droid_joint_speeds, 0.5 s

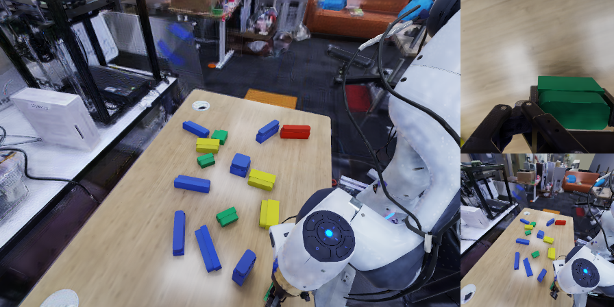R joints 20 12 23 -138 -13 149 79, 357 340 52, 0 -2 -100, 45 89 -1, 63. Camera 478 506 686, 8 -69 -72, -99 -16 5

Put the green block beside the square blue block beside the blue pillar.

[0.02, 0.05, -0.03, 0.00, -0.04, 0.04, 0.03, 0.73]
